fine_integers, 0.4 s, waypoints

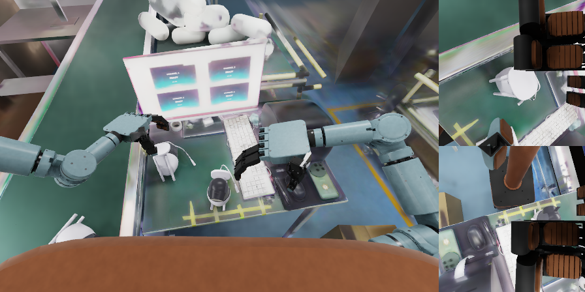R 348 -133 276, -18 -24 -95, -50 -81 30, 122, tips -78 -50 122, -115 -188 106, -89 -199 102, -14 -81 61, 5 -92 52. L 522 243 204, -17 -17 -97, 98 2 -18, 104, tips -77 61 116, -100 178 110, -76 190 106, -12 82 60, 8 91 52. Base. Camera 62 3 775, 62 2 -79, 1 -100 -1
34803,-13271,27580,27436,-7859,-1511,12220,-7795,-4985,12173,-11465,-18769,10572,-8946,-19936,10202,-1405,-8114,6115,550,-9151,5235,52215,24326,20377,-21550,-22421,3821,10363,-7738,6105,11600,-10045,17780,10989,-7589,18983,10649,-1207,8218,6045,833,9125,5179,0,0,0

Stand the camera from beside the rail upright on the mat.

34813,-13243,27571,27433,-7862,-1512,12335,-7753,-5065,12142,-11417,-18693,10622,-8917,-19885,10236,-1406,-8139,6172,551,-9166,5276,52636,24795,20184,-21572,-22414,3843,10387,-7729,6105,11598,-10054,17799,10981,-7597,19001,10642,-1209,8240,6095,833,9129,5192,-5,-3,1
